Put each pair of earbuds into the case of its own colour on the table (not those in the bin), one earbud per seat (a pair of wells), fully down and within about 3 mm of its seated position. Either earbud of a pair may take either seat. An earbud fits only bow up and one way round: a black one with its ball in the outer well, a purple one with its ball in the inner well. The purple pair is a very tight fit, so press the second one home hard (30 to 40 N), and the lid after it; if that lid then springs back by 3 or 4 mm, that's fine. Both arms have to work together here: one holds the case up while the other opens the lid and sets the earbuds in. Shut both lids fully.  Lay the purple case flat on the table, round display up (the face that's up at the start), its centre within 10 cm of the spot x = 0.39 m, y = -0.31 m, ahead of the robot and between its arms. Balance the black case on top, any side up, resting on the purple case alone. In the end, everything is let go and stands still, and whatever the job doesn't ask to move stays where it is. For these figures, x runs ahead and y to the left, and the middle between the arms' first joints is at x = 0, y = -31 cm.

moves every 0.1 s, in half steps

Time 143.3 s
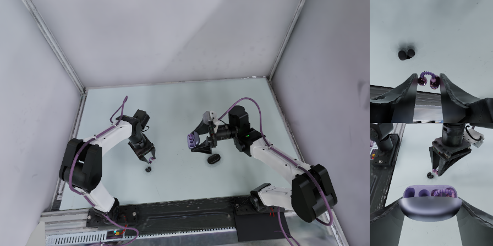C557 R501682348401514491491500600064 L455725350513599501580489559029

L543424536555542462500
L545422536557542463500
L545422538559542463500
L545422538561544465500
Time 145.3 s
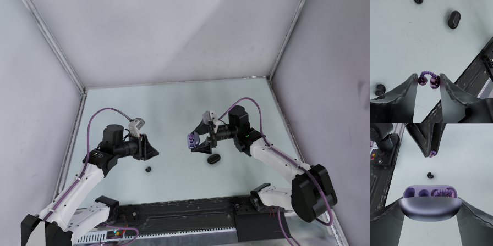C557 R501682348401514491491500600064 L466696347572550549570449450029

L539380513584536473500
L537376511584536473500
L535374509586534475500
L534372505586532475500
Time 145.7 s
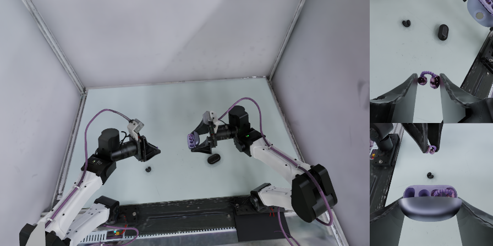C557 R501682348401514491491500600064 L469690347580532551560459431029

L532370501588530475500
L532368497588530475500
L533366493590528475500
L535364489590526473500
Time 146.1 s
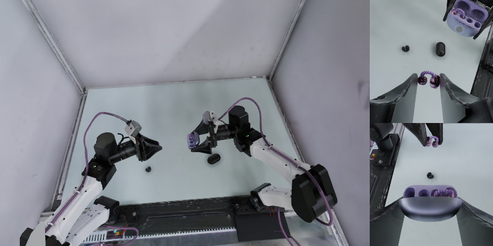C557 R501682348401514491491500600064 L471683348585513551552474419029

L534362483592524473500
L538360479590520473500
L538358479591518471500
L545388488570510478500
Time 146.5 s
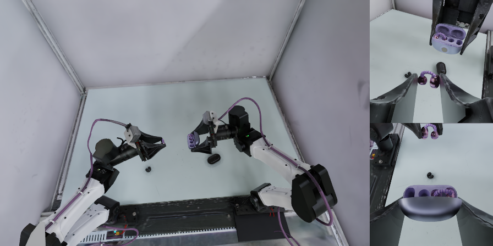C557 R501682348401514491491500600064 L476674346589492545544493411029

L550418500549502484500
L562424499539502485500
L570420500535504485500
L570414500538504483500
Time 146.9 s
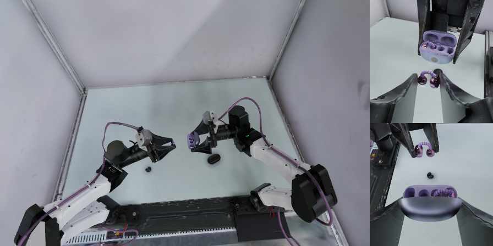C557 R501682348401514491491500600064 L487677345591493541541497409029

L566402501540504481500
L558396503540502477500
L554402504538502477500
L536404503536502477500
